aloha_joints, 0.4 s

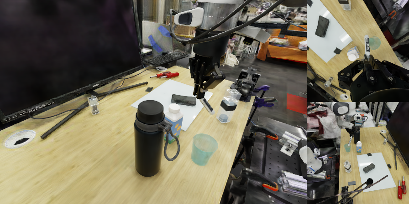R joints 17 -14 6 -146 0 132 -29, 397 161 234, -1 -3 -100, -76 65 -1, 14. Camera 301 555 448, 44 -70 -55, -83 -56 5
[0.297, -0.249, 0.099, -2.546, 0.001, 2.297, -0.508, 0.16]

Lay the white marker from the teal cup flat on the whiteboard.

[0.253, 0.424, 0.049, -1.806, -0.313, 1.730, -0.453, 0.00]
